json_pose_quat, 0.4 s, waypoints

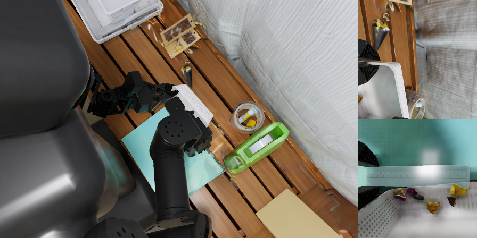R 282 -96 20, 3 -12 -99, 100 7 3, 30. L 303 94 82, 89 -17 -43, -15 -99 8, 3. Camera 149 -207 1104, 12 20 -97, 87 -49 0
{"right": {"position": [0.282, -0.096, 0.020], "rotation": [0.055, 0.682, 0.728, -0.033], "gripper": 0.030}, "left": {"position": [0.303, 0.094, 0.082], "rotation": [0.073, 0.843, -0.042, 0.531], "gripper": 0.003}}

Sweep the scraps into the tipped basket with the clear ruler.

{"right": {"position": [0.285, -0.097, 0.020], "rotation": [0.056, 0.683, 0.727, -0.032], "gripper": 0.000}, "left": {"position": [0.301, 0.095, 0.080], "rotation": [0.073, 0.848, -0.043, 0.524], "gripper": 0.000}}
